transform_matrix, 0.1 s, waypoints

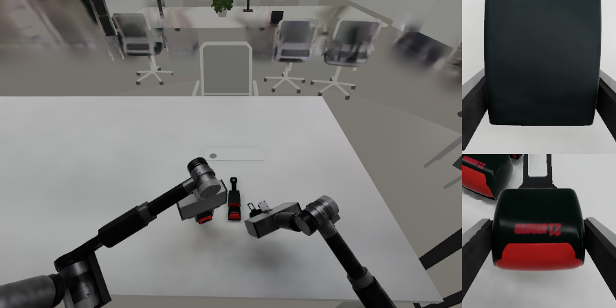R 554 -96 75, 55 23 -80, 41 -91 2, 49. L 560 97 71, 12 5 -99, 41 -91 1, 50. Base. Camera 141 0 761, 73 0 -68, -1 -100 -1
right matrix: 0.728 0.412 0.548 0.554 0.340 -0.911 0.233 -0.096 0.595 0.017 -0.804 0.075; gripper: 0.049
left matrix: 0.905 0.408 0.119 0.560 0.405 -0.913 0.047 0.097 0.128 0.006 -0.992 0.071; gripper: 0.050
base: 0.000 0.000 0.000

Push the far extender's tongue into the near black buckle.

right matrix: 0.796 0.118 0.593 0.537 0.097 -0.993 0.068 0.031 0.597 0.003 -0.802 0.073; gripper: 0.007
left matrix: 0.984 0.122 0.132 0.626 0.121 -0.992 0.019 0.120 0.133 -0.003 -0.991 0.067; gripper: 0.008
base: 0.000 0.000 0.001
